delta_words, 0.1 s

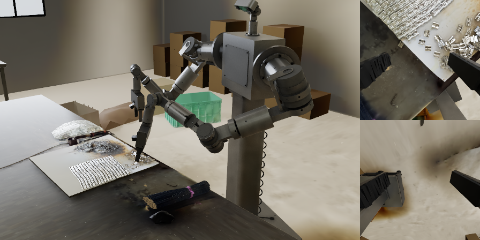R -267 807 2262, 0 100 1, -36 -1 93, 96. L -200 788 1671, -24 97 9, 9 -7 99, 89. Camera 877, 0 34 94, 100 0 0

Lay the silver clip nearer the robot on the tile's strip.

done
